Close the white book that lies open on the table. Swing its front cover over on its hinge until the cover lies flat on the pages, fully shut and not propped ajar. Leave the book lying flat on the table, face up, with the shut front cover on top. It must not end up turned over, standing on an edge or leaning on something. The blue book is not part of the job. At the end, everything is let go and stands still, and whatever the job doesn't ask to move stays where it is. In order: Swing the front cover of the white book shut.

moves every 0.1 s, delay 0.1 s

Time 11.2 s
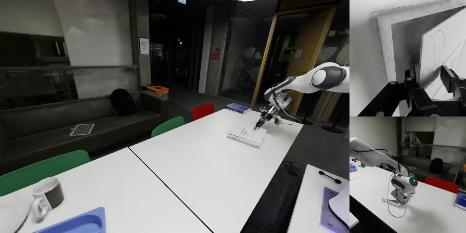C523 R660633501440576475452441435039e687520415

R523484539505501501500
R527469537504501501500
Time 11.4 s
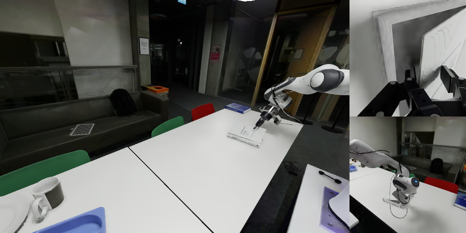C523 R661632504440576476452442434039e688522415

R525453528502501501538
R520441518501501502538
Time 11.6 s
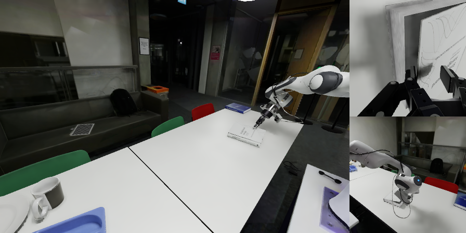C523 R665627510441578479451445433041e689524416

R516435511500501502540
R512430505499500502535
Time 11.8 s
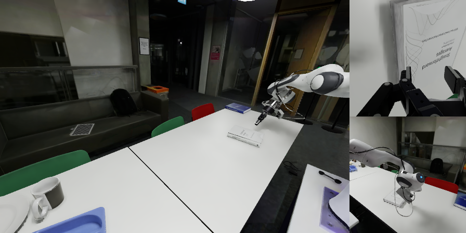C523 R667622513441578480451445432054e690524416

R508446501499500502526
R505464498499500502517
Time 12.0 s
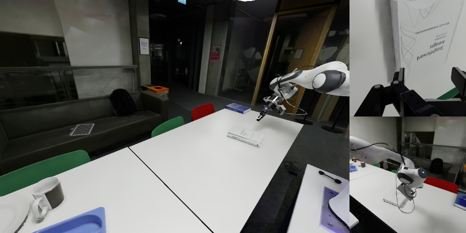C523 R669613514441578480451445432072e691522415

R503482496499500502508
R502491495
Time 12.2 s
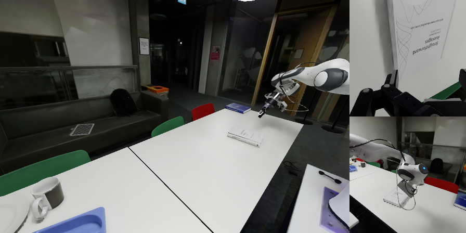C523 R669608515441578480450445432085e691520414

R502493495
R502492495
